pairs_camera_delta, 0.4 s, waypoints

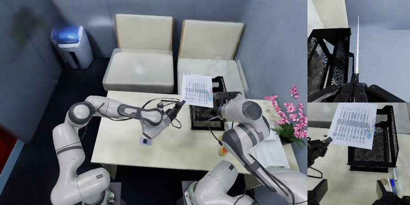R 337 56 1006, -2 7 100, 100 0 2, 88. L 202 -2 1259, 69 -60 40, 1 -55 -84, 2. Camera 1271, 2 -54 -84

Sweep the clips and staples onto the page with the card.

R: position x=+0 y=+0 z=+0 rotation rx=+0.0 ry=+0.1 rz=+0.0 | L: position x=-4 y=-16 z=+8 rotation rx=+0.7 ry=+1.0 rz=+4.5 grip=-2
